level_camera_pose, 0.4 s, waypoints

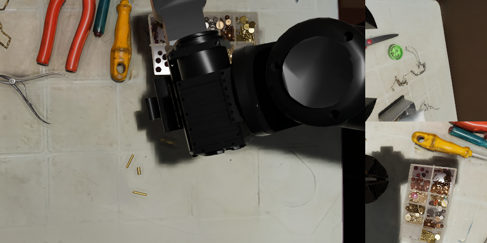R 64 677 18, 0 100 -1, 97 1 23, 3. L -341 572 161, 21 58 79, 96 2 -27, 94. Camera 727, 9 100 -1, 100 -9 0
R516669254500600499597501523003 L415643290521558579596502473094

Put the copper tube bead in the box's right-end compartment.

R533671268499600499598501521000
